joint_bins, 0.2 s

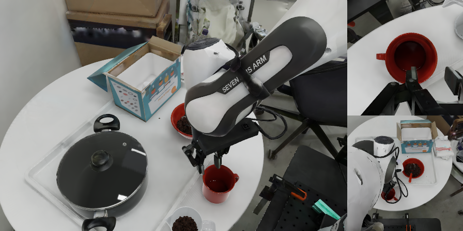R joints 23 -1 -24 -151 8 136 23, 364 19 124, -24 14 -96, 50 86 0, 45. Camera 221 381 749, 39 -54 -74, -81 -58 0

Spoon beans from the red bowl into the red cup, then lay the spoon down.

117 148 121 155 129 112 94 127
